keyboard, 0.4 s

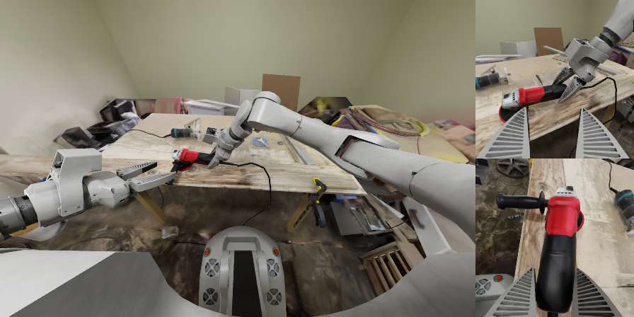R -133 449 472, -52 81 26, 8 -26 96, 61. L -247 321 296, 44 45 78, 87 0 -49, 84. Base. Camera 552, 0 67 74, 100 0 0

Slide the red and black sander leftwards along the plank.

R> a37 r2 x39
